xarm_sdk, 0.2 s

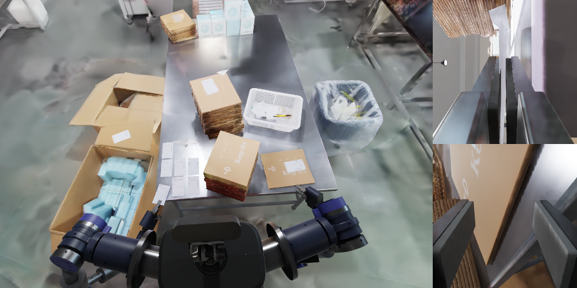R 358 -537 37, 75 45 -49, -42 -25 -87, 37. L 335 333 20, 90 -43 0, 0 0 -100, 2. Camera -120 -28 1433, 52 -1 -86, -6 -100 -2
right.set_servo_cartesian([358.1, -536.6, 36.8, -119.1, 0.2, -59.1])
right.set_gripper_position(352)
left.set_servo_cartesian([335.3, 332.6, 20.4, -89.9, -0.1, -115.6])
left.set_gripper_position(23)

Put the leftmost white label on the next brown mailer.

right.set_servo_cartesian([358.2, -536.7, 36.9, -119.1, 0.2, -59.1])
right.set_gripper_position(350)
left.set_servo_cartesian([334.8, 333.3, 27.8, -90.0, 0.2, -115.6])
left.set_gripper_position(0)
